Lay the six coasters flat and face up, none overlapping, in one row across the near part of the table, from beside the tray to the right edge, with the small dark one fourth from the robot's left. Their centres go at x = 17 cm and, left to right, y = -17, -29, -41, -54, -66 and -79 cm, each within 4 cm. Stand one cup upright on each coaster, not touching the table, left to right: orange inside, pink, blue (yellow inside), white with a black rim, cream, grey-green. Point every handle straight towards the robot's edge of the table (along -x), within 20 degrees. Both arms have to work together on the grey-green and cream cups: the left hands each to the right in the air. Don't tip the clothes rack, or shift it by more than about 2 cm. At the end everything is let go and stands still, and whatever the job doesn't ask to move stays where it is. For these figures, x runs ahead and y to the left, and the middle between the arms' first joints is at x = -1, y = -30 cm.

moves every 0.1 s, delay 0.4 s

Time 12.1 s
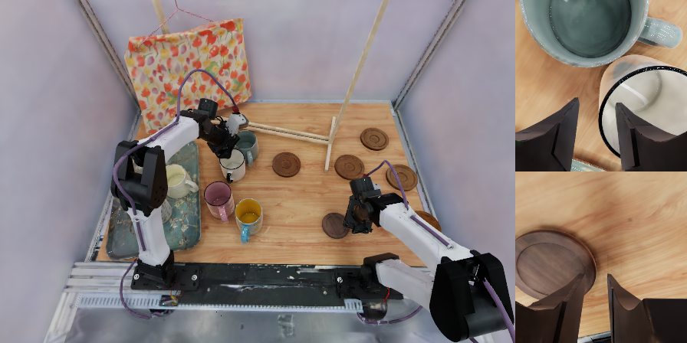C560 R572710322511595531594501465024 L471696388547584526552498414038

R537483586510489497505
R538482592514488496515
R538482593514488496512
R539483592514488496519
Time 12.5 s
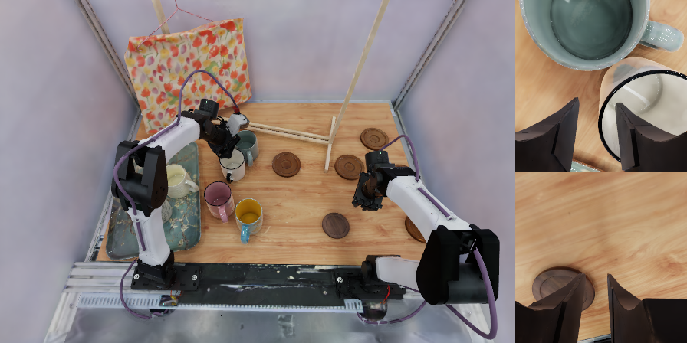C560 R581702339512594531593500463024 L471696388546584527552499415038

R539482593514489496511
R540483592514490496519
R540484590513491497512
R538489586511492497512
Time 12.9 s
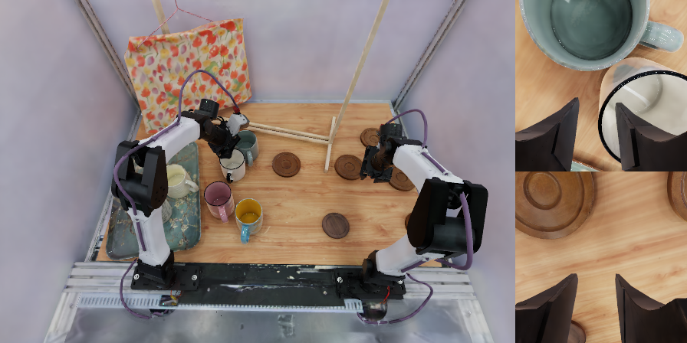C560 R591699361513592538595500469039 L471696388546584527552499415038

R537493582509493498505
R525507556505494499500
R514518532502495500500
R504517508500497500500 L500500500500500500463
